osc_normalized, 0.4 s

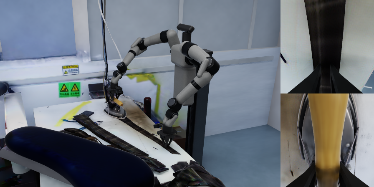R 449 -194 103, 0 -1 -100, 99 16 0, 32. L 301 394 13, 0 0 -100, -98 -22 0, 13. Camera 918 1636 837, -32 -88 -34, -94 34 0

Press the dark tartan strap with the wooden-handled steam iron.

[-0.032, -0.132, 0.113, 0.000, 0.000, 0.000, 1.00, 0.000, 0.000, 0.000, 0.000, 0.000, 0.000, 0.70]
